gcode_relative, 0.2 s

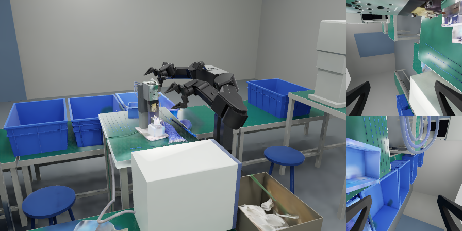R 364 -239 240, 93 1 -37, 37 0 93, 99. L 372 242 244, 93 0 -37, -37 -1 -93, 99. Camera 891 1754 739, -32 -88 -34, -94 34 0

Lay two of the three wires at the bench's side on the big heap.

T2 G91 G1 X2.1 Y2.3 Z-6.1 A-2.8 B2.1 C1.3 S59.6
